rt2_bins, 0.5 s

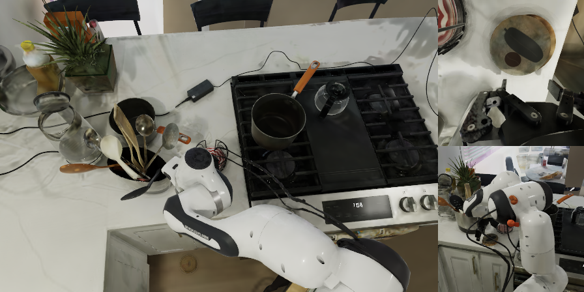R 599 36 32, 15 17 -97, -76 65 0, 81. Camera 298 162 1031, 32 -33 -89, -72 -69 0

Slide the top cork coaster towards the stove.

0 136 119 125 128 128 116 20
